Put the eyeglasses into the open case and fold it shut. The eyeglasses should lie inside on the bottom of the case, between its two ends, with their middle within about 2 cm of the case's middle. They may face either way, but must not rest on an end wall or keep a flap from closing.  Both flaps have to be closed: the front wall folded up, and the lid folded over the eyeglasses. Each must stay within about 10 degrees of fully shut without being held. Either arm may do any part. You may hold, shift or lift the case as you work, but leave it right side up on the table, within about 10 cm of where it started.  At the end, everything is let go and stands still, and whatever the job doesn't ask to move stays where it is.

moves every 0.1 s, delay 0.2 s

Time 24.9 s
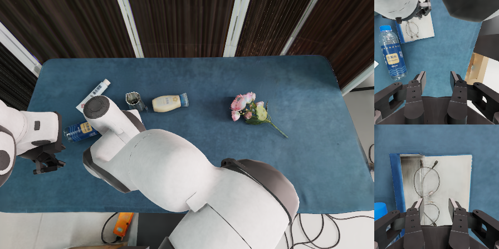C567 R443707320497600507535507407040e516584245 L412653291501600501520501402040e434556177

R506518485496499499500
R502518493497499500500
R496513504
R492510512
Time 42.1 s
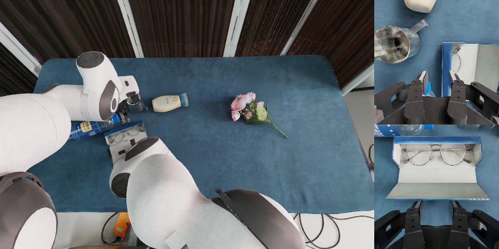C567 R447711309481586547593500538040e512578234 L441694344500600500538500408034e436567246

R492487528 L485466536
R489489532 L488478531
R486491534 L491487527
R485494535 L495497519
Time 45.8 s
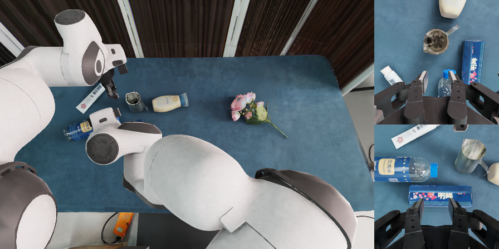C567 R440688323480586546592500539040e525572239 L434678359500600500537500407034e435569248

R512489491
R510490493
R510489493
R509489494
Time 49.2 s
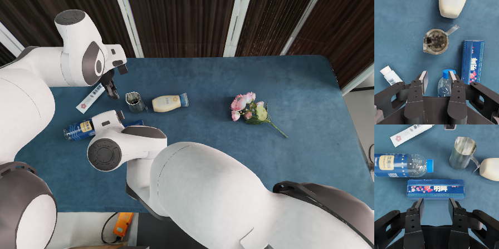C567 R444684320481586547593500538040e529568234 L434678359500600500537500407034e435569248

hold
hold
hold
hold
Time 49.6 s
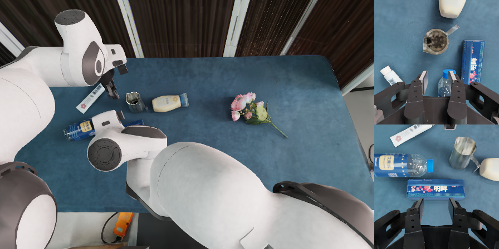C567 R444684320481586547593500538040e529568234 L434678359500600500537500407034e435569248

done
